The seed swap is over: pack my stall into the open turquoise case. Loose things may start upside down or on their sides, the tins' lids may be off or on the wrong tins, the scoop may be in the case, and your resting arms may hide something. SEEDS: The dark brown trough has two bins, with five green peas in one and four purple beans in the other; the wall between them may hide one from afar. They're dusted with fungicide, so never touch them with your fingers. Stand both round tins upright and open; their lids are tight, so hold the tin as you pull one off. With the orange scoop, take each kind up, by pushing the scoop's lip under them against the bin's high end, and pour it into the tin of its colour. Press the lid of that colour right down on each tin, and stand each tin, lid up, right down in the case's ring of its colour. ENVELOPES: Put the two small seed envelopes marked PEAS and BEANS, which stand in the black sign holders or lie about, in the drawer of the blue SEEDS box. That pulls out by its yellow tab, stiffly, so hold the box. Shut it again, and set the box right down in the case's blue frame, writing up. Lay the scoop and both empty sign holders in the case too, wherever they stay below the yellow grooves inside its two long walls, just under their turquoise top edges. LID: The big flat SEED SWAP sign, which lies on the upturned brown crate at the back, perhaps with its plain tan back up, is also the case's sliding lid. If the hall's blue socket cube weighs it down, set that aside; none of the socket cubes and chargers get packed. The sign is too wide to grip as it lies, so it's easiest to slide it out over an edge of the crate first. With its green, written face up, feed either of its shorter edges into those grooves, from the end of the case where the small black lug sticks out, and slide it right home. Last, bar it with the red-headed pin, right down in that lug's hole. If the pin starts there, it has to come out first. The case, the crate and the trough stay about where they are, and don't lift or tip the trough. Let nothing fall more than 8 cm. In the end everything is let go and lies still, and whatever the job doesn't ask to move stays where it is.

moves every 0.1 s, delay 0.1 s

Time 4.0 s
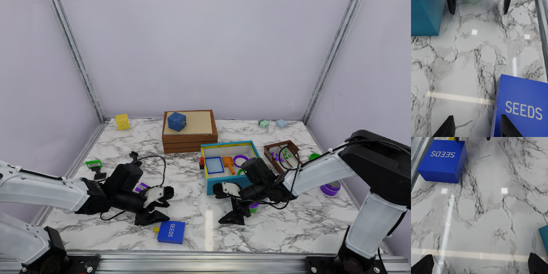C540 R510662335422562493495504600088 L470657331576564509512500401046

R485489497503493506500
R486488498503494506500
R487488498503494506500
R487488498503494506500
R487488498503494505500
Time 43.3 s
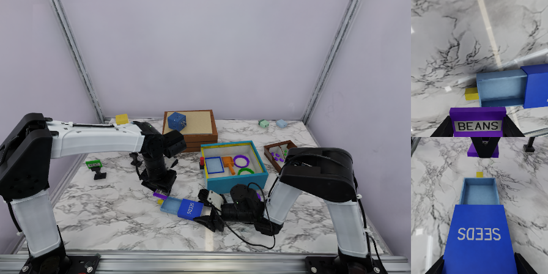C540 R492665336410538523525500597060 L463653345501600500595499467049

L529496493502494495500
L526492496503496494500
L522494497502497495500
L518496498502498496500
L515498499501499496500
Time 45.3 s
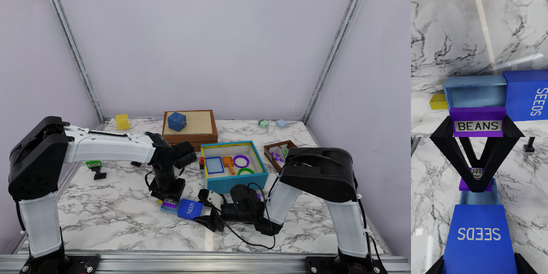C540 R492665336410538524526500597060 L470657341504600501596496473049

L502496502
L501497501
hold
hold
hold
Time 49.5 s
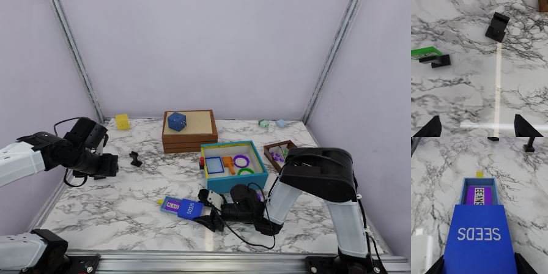C540 R492665336410538524526500597060 L410634358494583555600501509073

L476492523517500501500
L477493524518499501500
L471497523518497501500
L475493523518497501500
L483493522517499501500
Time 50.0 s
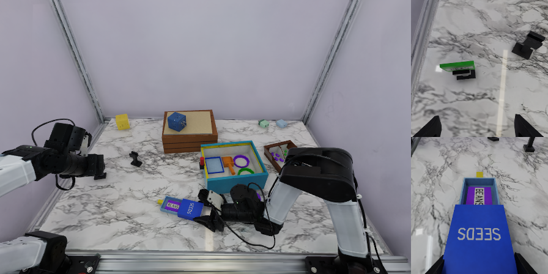C540 R492665336410538524526500597060 L399636361489577562599502515073

L489496520516499501500
L492498517515499502500
L494497515514499502500
L494494515513499501500
L493492515513498501500
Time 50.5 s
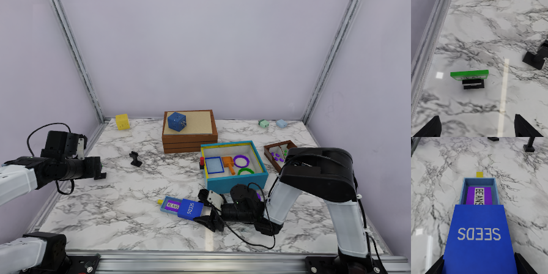C540 R492665336410538524526500597060 L396640364487572568598501518073

L492493514512498501500
L493495513512498502500
L494495511511498502500
L496492511510499502500
L497490510509499501500
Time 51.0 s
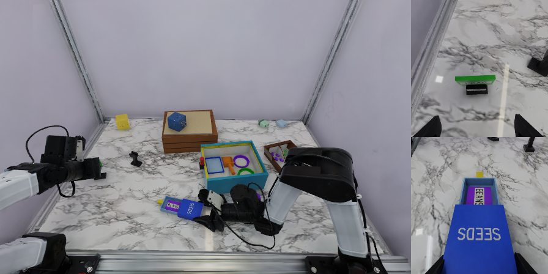C540 R492665336410538524526500597060 L394642365486569571598500519073

L497489510508499501500
L497490509508499501500
L497490508507500502500
L497491507507500502500
L498493505505500502500
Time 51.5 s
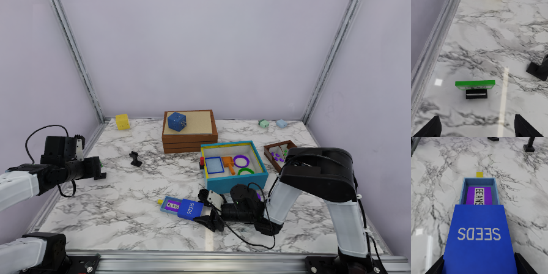C540 R492665336410538524526500597060 L394640366486566574598499519073

L498494504504499501500
L499496503
L499498501
hold
hold
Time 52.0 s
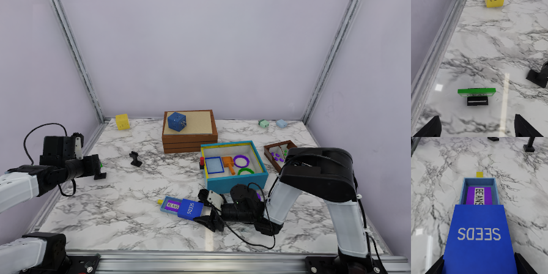C540 R492665336410538524526500597060 L393639368485564576598500520073

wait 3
L499505508501500500500
L498509515
L496512520502499500500
L496510520503499500500
L497509516
L498504514503500500500
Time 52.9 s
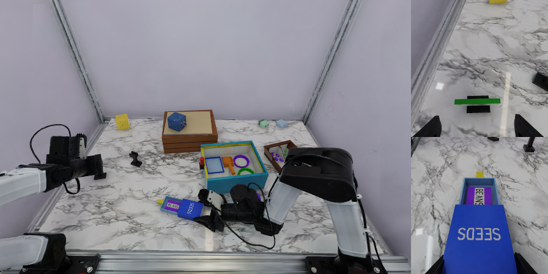C540 R492665336410538524526500597060 L392643373483564575598500522073

L498504512
L498507509
L498506508500501500500
L498506508
L499508507
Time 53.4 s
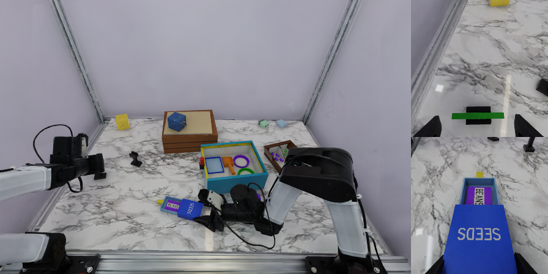C540 R492665336410538524526500597060 L391646375482564575597500523073

L500505506
L501502504
L501501503
L501501502
L501502501
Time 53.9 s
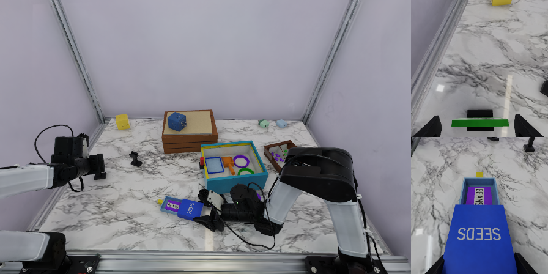C540 R492665336410538524526500597060 L391646376482563575597501523073

L501502501
L502502501
L502503500
L502502500
hold
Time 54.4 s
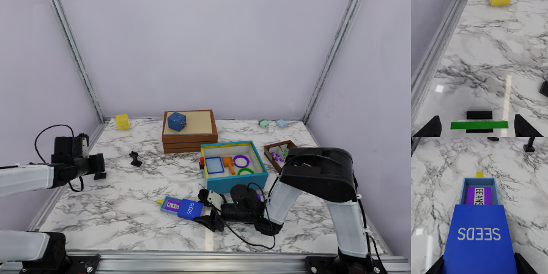C540 R492665336410538524526500597060 L391647376483563575598500522073

hold
hold
hold
L500501500499499500470
L500500500499499500470
L500500500499499500481
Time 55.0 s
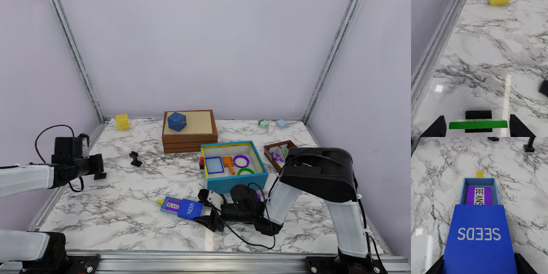C540 R492665336410538524526500597060 L391647376483564575598500521049

L500499500500500500495
L500499500499500499495
hold
L500498497497500500506
L500497494495500500500
L500492489493500500500
L500486485491500500500
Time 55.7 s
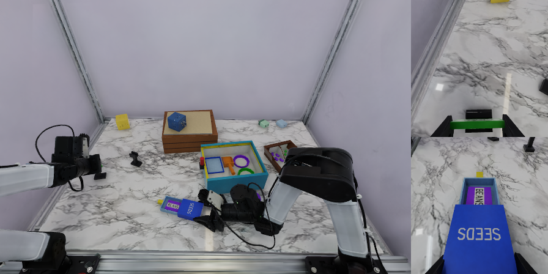C540 R492665336410538524526500597060 L391647376483566573598501521049

L507481481485503500500
L514477479479506499500
L526478477477507499500
L536484473476508499500
L537495470477507500500
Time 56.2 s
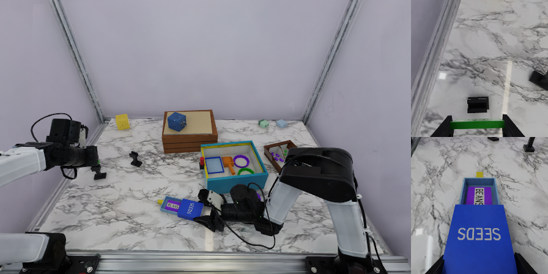C540 R492665336410538524526500597060 L397635373488576563599503515049

L536502469478505500500
L534502471481502501500
L536500474484501501500
L538498477486501501500
L537499478487500501500
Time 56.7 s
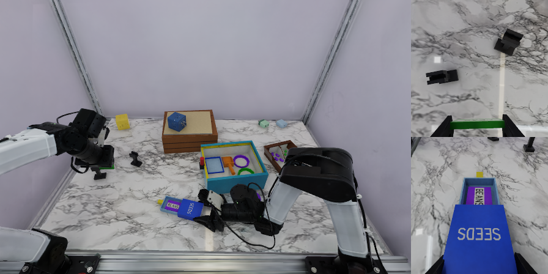C540 R492665336410538524526500597060 L414635365495588547600504503049

L537500478487500501500
L523500483491499501500
L522501482491499502500
L525501482491499501500
L535502481489501501500
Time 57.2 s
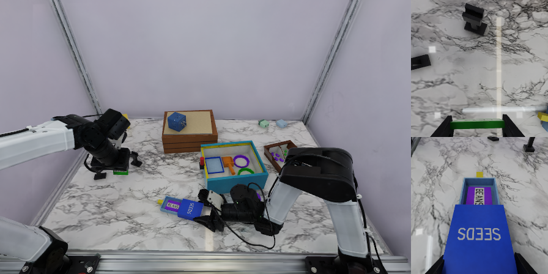C540 R492665336410538524526500597060 L427636360497593536600504499049

L529501484492501501500
L527503482491501501500
L529504480490501500500
L537505479488503500500
L530504482490502500500
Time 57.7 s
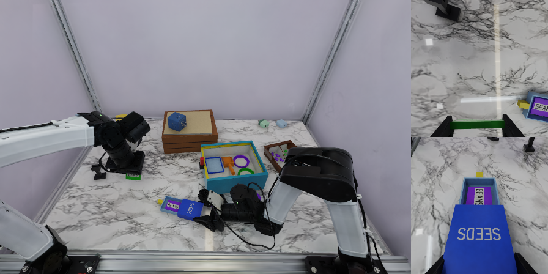C540 R492665336410538524526500597060 L443638355499597526600504491049

L529505481489502500500
L529506480488502500500
L536508478487504500500
L528507480489503501500
L527509478487504501500
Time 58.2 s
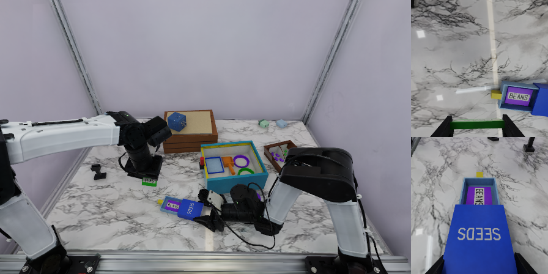C540 R492665336410538524526500597060 L456641351501599516599501485049

L527510478486504501500
L532512478485505501500
L524510480487504501500
L519511480486505501500
L513510483486504501500
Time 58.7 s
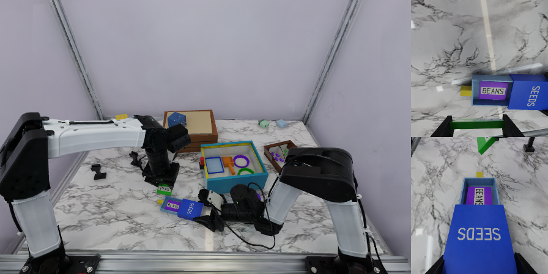C540 R492665336410538524526500597060 L467647347502600503598498479049

L512511485486505501500
L510512486487506502500
L506507486489506502500
L502505488492505502500
L499504489493504502500
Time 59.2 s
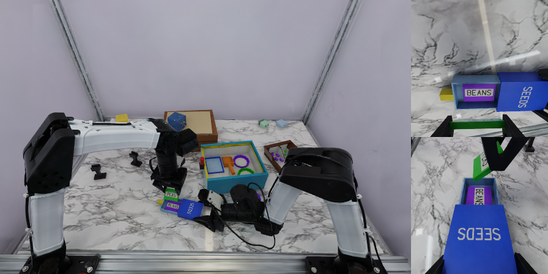C540 R492665336410538524526500597060 L472651346502600493597496476049

L497505490494503502500
L496508491494503502500
L496509492495502502500
L496509493495502502500
L495507493495502502500
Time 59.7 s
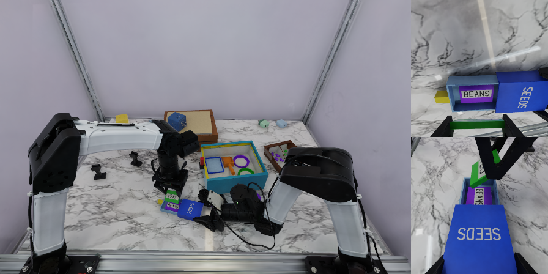C540 R492665336410538524526500597060 L472653345502600491597496475049

L495506492495502502500
L495504493496501502500
L495503493496501502500
L495503494497501502500
L495503494497501502500
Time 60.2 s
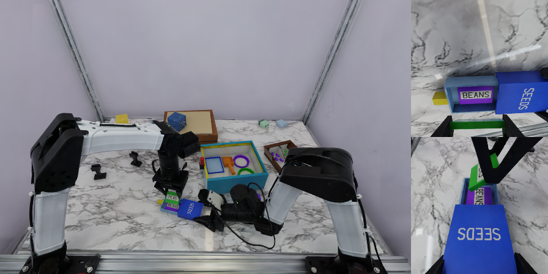C540 R492665336410538524526500597060 L472654344502599489596495474049

L495503495497501502500
L495502495498500502500
L495502496
L496501497
L497499498
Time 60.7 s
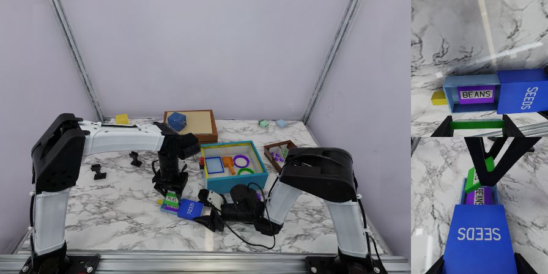C540 R492665336410538524526500597060 L471655343501599487596496474049

L499499500
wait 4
L502502500500500500500
L504506499499501501500
L504510500498501502500
L504513500498501503500
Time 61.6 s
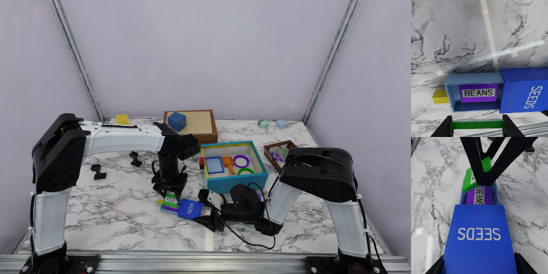C540 R492665336410538524526500597060 L470656343499599486596498474049

L505508501
L507501502
L508495502
L508494502502501498500
L507495502502501498514
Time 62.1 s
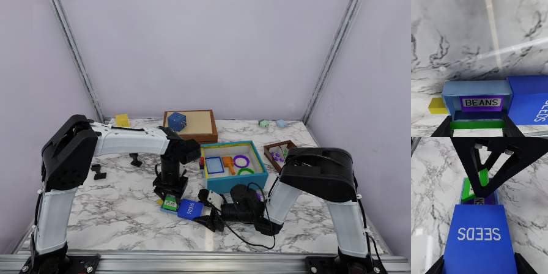C540 R492665336410538524526500597060 L470659342496599483596500474050

L507495502502501498509
L506496502501501498506
L504497502
L502498501
hold
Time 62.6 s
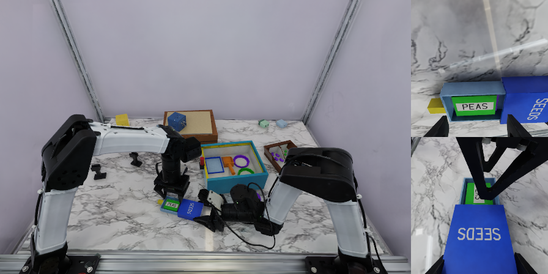C540 R492665336410538524526500597060 L472658344498599485596498474058

hold
L499493498501500499500
L498485498502500497500
L499476500504501495500
L501466501505502493500
L502467503508508489487
L503472505510515487487
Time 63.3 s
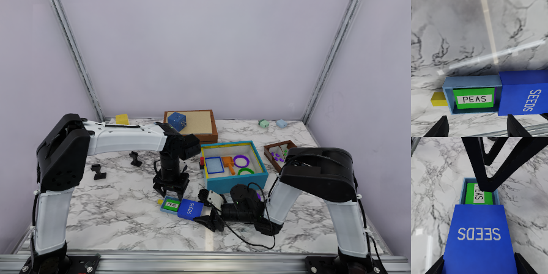C540 R492665336410538524526500597060 L472653344501599487596496472054

L502479505511521485492
L499487504511525485500
L497492505511527484500
L496492508512527483500
L494493511513527482500
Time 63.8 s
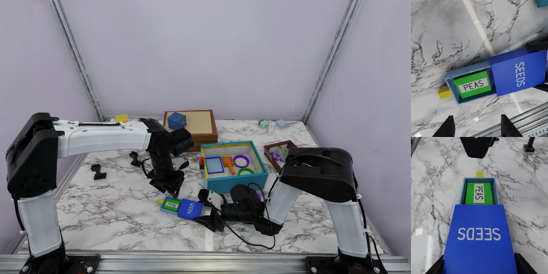C540 R492665336410538524526500597060 L469648342513599494582486445046

L494493512513527481500
L493494511513528481500
L493496511513529481500
L492497510514529481500
L492498510514529481500
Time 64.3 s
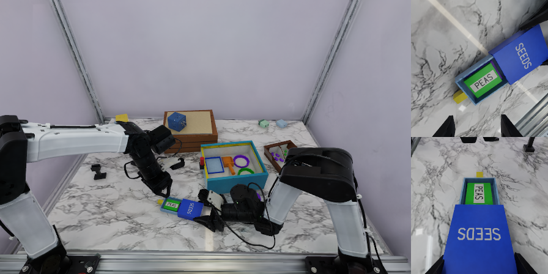C540 R492665336410538524526500597060 L462649344528596497559480422046

L492499509514529480500
L492499509514529480500
L493500508514529480500
L493501507514529481500
L495501506514529481500
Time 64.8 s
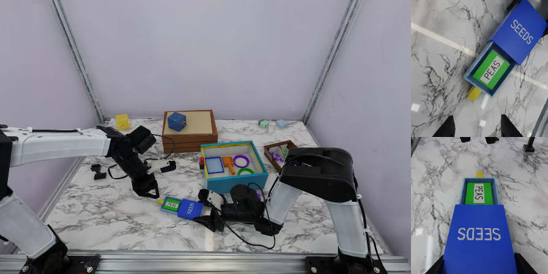C540 R492665336410538524526500597060 L456651345541591495534480408046

L495502505514529481500
L496502503514529480500
L497502502514528480500
L500501501511522484500
L502503501510521485500
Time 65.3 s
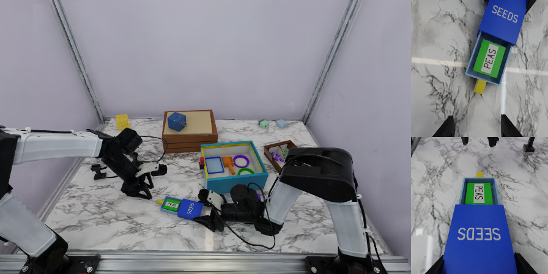C540 R492665336410538524526500597060 L452653346553584491503487401046

L502505500509520486500
L501507500507518487500
L500508499506516487500
L502508499506515488500
L502508498505513488500
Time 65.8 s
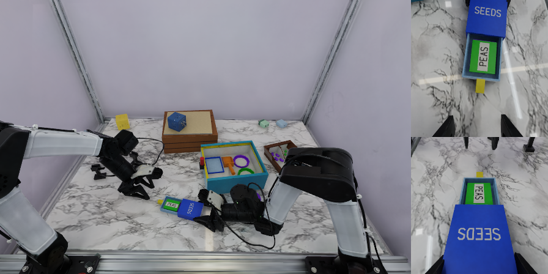C540 R492665336410538524526500597060 L452655347559579485481495402046

L502506499504510490500
L502503499503506492500
L503501499502503493500
L502500499501502494500
L502501499500501495500
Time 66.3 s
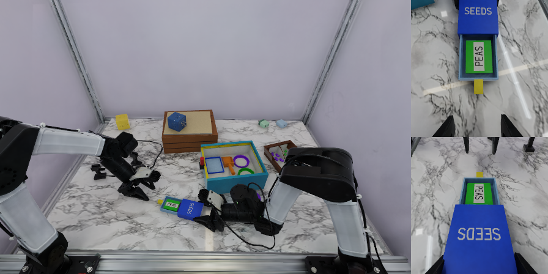C540 R492665336410538524526500597060 L452656347561577483474499403046

L502501498500500495500
L501501498499500496500
L501501499499500497500
hold
hold
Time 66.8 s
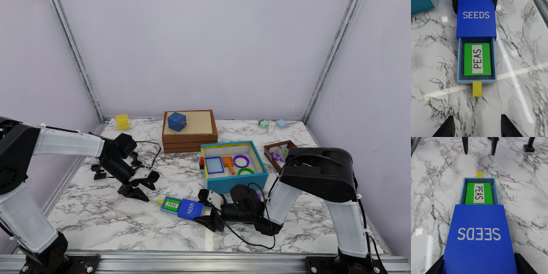C540 R492665336410538524526500597060 L452656346564575482474499403046

hold
hold
hold
L509507499
L516513499501500500500
L521516498
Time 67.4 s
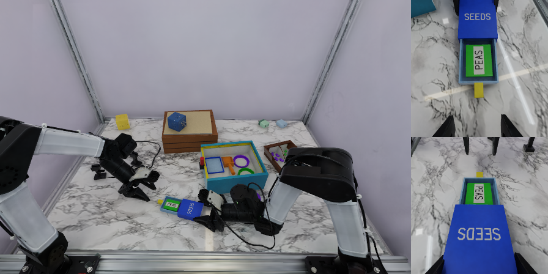C540 R492665336410538524526500597060 L453657347565574483474500403046

L520516496501499500500
L517513497
L513511499500498500500
L511511499
L509510498
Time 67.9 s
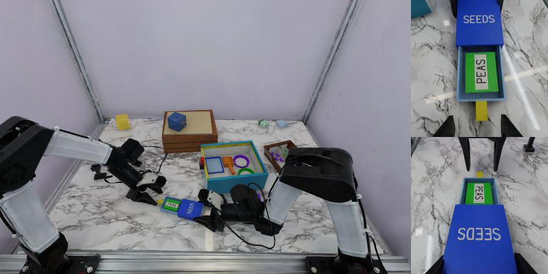C540 R492665336410538524526500597060 L459662346566573483474501403046

L509509496
L508509495
L507508495
L505507495498499502500
L503505495498499503500
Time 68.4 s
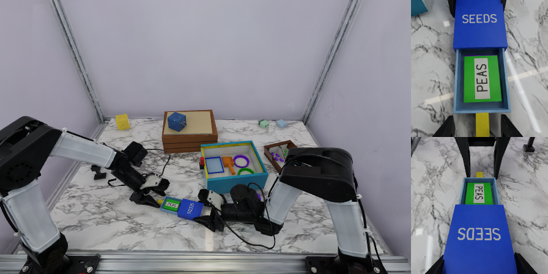C540 R492665336410538524526500597060 L461665345566573483474501403046

L502503496498499503500
L502502497
L501502497
L501502497
L501502497499500502460
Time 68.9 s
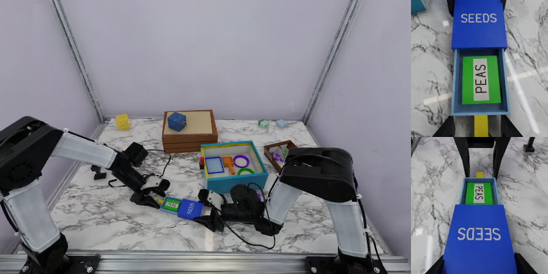C540 R492665336410538524526500597060 L461665345566573482474500403038

L501502497499500502460
L501502498500500502470
L500502499500500502489
L500502499500500502489
L499501500500500502489
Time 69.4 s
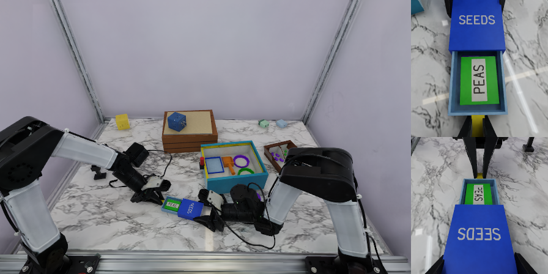C540 R492665336411538524526500597060 L461665344566573482474499403011

L498501500
L498501500
L498501501
L498501501
L498501501
L498501501
L498501501
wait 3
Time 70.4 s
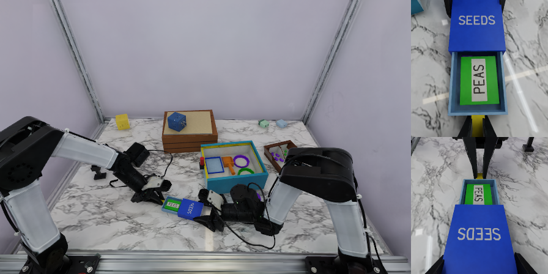C540 R492665336411538524526500597060 L462665344565574482474499404011

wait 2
L511500498500499500490
L524500495
L533500493
L534500492
L529501493
L524501494
L520500495
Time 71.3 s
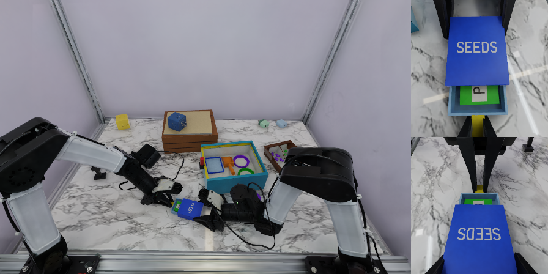C540 R492665336411538524526501597060 L472665342564575482474500404011

L517500496
L515501496
L511501496
L511501496
L511501496
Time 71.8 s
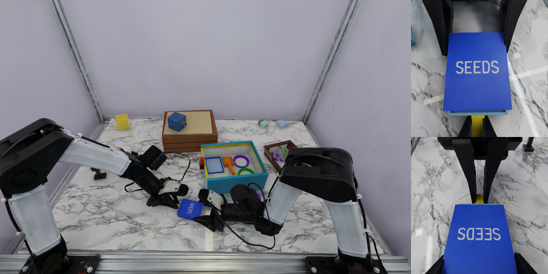C540 R492665336411538524526500597060 L476665340564575483474500403011

L513501495
L511501496498500498490
L510501496
L510501496
L510501496
L510501496
L510501496
L510501496
L510501496
L510501496498500498490
L510501496498500498490
L510501496498500498490
L510501496498500498490
L510501496498500498490
L510501496498500498490
L506501497498500498490
L502501499497499498490
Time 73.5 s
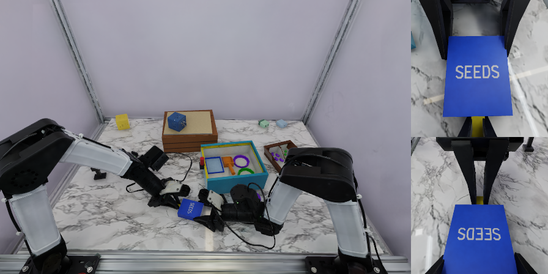C540 R492665336411538524526500597060 L476665340563576483474500403011

R499500500500500500523 L500501500498499498490
R499500499500500500523 L498500501498499498490
R498498500500500501519 L498500501498499498490
R498494505501502502500 L500500499498500498490
R498494506501502502500 L499500499498500498490
